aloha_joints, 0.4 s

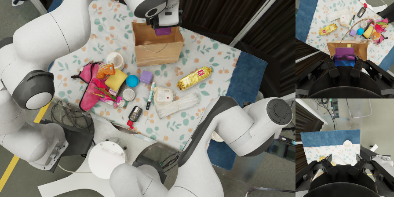R joints -11 -24 -19 -141 -9 118 22, 356 -472 295, 0 0 -100, -100 3 0, 85. L joints -10 26 -24 -80 10 102 72, 601 -71 329, -1 0 -100, -49 87 1, 60. Camera 149 -208 1248, 17 8 -98, 40 -92 -1
[-0.178, 0.445, -0.412, -1.389, 0.180, 1.788, 1.248, 0.71, -0.187, -0.419, -0.340, -2.459, -0.153, 2.054, 0.383, 1.00]

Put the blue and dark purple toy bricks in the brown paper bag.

[-0.165, 0.469, -0.404, -1.480, 0.180, 1.906, 1.261, 0.24, -0.187, -0.419, -0.340, -2.459, -0.153, 2.054, 0.383, 1.00]
